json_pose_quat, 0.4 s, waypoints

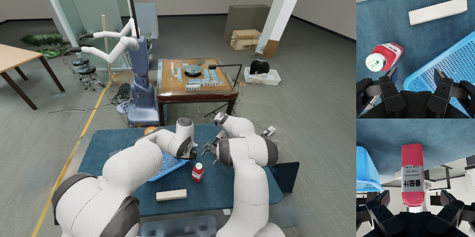R 452 -212 139, -60 67 -43, -75 -66 3, 85. L 418 -53 227, -2 -2 -100, 21 98 -3, 62. Camera -45 18 1063, 69 -5 -72, -7 -100 0
{"right": {"position": [0.452, -0.212, 0.139], "rotation": [0.210, -0.768, 0.355, 0.490], "gripper": 0.085}, "left": {"position": [0.418, -0.053, 0.227], "rotation": [0.008, -0.107, -0.994, 0.012], "gripper": 0.062}}

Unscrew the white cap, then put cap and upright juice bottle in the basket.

{"right": {"position": [0.448, -0.209, 0.136], "rotation": [0.218, -0.773, 0.349, 0.483]}, "left": {"position": [0.404, -0.103, 0.224], "rotation": [0.003, -0.135, -0.991, 0.002]}}
